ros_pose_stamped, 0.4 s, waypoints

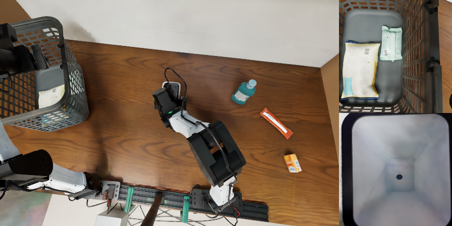R 426 -29 48, 71 0 -71, 0 -100 1, 97. L 361 409 354, 51 20 -84, 39 -92 1, 96. Camera 66 -46 800, 36 2 -93, 8 -100 1
right_pose: {position: {x: 0.4262, y: -0.0295, z: 0.0477}, orientation: {x: 0.923, y: 0.003, z: 0.384, w: 0.003}}
right_gripper: {position: 0.0966}
left_pose: {position: {x: 0.3606, y: 0.4091, z: 0.3541}, orientation: {x: -0.939, y: -0.191, z: -0.281, w: 0.050}}
left_gripper: {position: 0.0961}

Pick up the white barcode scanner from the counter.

right_pose: {position: {x: 0.4262, y: -0.0299, z: 0.0476}, orientation: {x: 0.923, y: 0.002, z: 0.384, w: 0.003}}
right_gripper: {position: 0.0691}
left_pose: {position: {x: 0.3594, y: 0.4091, z: 0.3535}, orientation: {x: -0.939, y: -0.192, z: -0.280, w: 0.051}}
